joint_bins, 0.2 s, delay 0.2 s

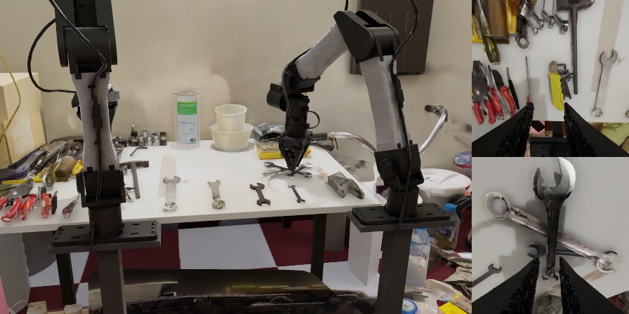R joints 26 111 73 -49 1 -27, 321 -156 33, 5 0 -100, 79 -61 4, 27. L joints 9 78 68 -68 2 9, 262 346 166, 20 0 -98, -1 -100 0, 39. Camera -845 166 456, 94 -13 -32, -14 -99 0

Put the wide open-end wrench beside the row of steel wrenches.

128 132 131 127 128 128 71 128 128 128 128 128 128 109
